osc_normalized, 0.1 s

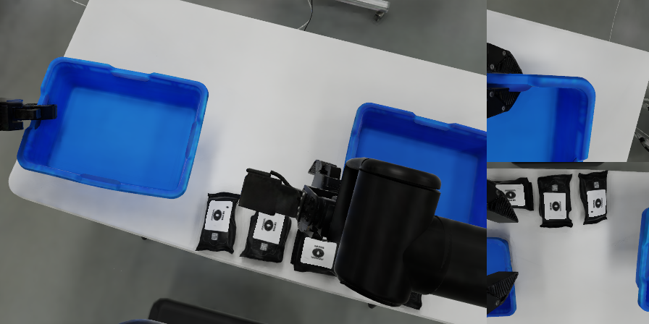R 360 -61 252, 34 13 -93, 94 -2 34, 61. L 422 469 146, 47 -15 -87, 7 -97 21, 14. Camera 152 -1 1013, 29 8 -95, 25 -97 0

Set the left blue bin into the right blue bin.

[0.000, 0.000, 0.000, 0.000, 0.000, 0.000, -0.17, -0.005, 0.013, -0.006, 0.004, 0.003, 0.003, 1.00]
